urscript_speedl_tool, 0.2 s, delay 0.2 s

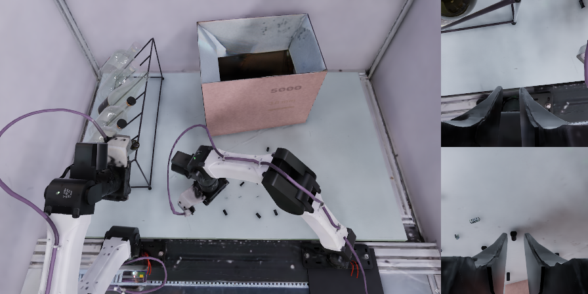R -26 935 406, 7 99 8, -70 0 72, 20. L -280 748 319, 8 83 55, 99 1 -15, 19. Camera 954, -2 86 51, 100 3 0

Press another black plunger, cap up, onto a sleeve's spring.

speedl(in_tool([0.004, 0.000, -0.003, 0.00, 0.00, 0.00]), a=5) # right
rq_move(195) # right
speedl(in_tool([0.000, 0.000, 0.000, 0.00, 0.00, 0.00]), a=5) # left
rq_move(195) # left
